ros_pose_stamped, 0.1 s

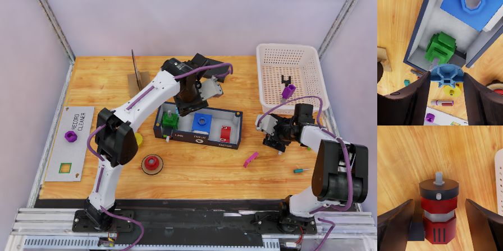R 328 -312 35, 46 38 -80, 88 -31 36, 69. L 364 42 165, 22 -16 -96, -94 -31 -16, 44. Camera -171 17 974, 50 1 -87, 1 -100 0
right_pose: {position: {x: 0.3275, y: -0.3120, z: 0.0353}, orientation: {x: -0.744, y: -0.589, z: -0.315, w: 0.008}}
right_gripper: {position: 0.0686}
left_pose: {position: {x: 0.3643, y: 0.0417, z: 0.1652}, orientation: {x: -0.797, y: 0.588, z: -0.138, w: 0.002}}
left_gripper: {position: 0.0436}

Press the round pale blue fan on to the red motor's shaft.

right_pose: {position: {x: 0.3279, y: -0.3121, z: 0.0354}, orientation: {x: -0.744, y: -0.589, z: -0.315, w: 0.007}}
right_gripper: {position: 0.0252}
left_gripper: {position: 0.0000}
